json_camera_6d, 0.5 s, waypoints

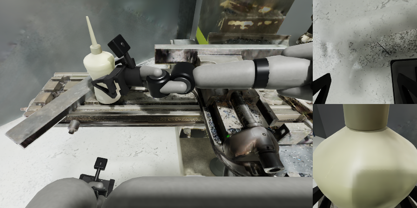R -160 -86 465, -94 -9 33, 30 -68 67, 81. L -251 342 670, -17 26 95, 97 23 10, 89. Base. Camera 362, 1 -69 -72
{"right": {"position": [-0.160, -0.086, 0.465], "rotation": [-0.167, -0.726, -0.667, 0.296, -0.682, 0.668], "gripper": 0.081}, "left": {"position": [-0.251, 0.342, 0.670], "rotation": [0.194, -0.937, 0.291, 0.967, 0.233, 0.105], "gripper": 0.089}, "base": [0.000, 0.000, 0.000]}

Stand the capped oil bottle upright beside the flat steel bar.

{"right": {"position": [-0.161, -0.094, 0.461], "rotation": [-0.149, -0.722, -0.675, 0.301, -0.684, 0.665], "gripper": 0.090}, "left": {"position": [-0.251, 0.342, 0.670], "rotation": [0.194, -0.936, 0.293, 0.967, 0.233, 0.105], "gripper": 0.089}, "base": [0.000, 0.000, 0.000]}
